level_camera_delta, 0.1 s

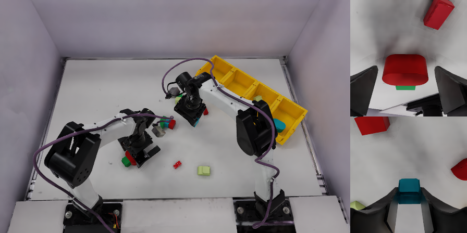R 86 884 503, -13 99 9, 55 0 83, 31. L -159 931 362, 0 100 -1, 66 0 -75, 90. Camera 952, 1 86 51, 100 -1 0

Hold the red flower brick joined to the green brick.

R581445501510506500469 L499497501501501501499
